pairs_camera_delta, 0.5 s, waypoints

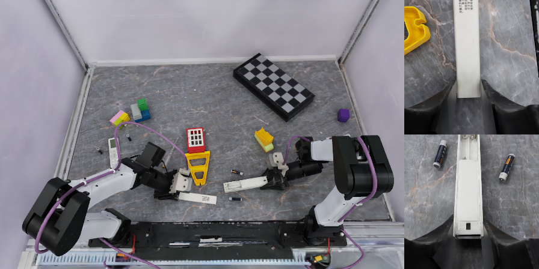R 207 167 976, -90 31 32, -11 -86 51, 29. L -84 204 966, 69 45 56, -17 86 -49, 28. Camera 955, -3 -49 -87

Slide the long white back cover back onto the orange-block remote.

R: position x=+3 y=-3 z=+5 rotation rx=+0.0 ry=+1.8 rz=-1.1 grip=-19 | L: position x=-2 y=-15 z=-26 rotation rx=+0.5 ry=-1.5 rz=+0.2 grip=-6
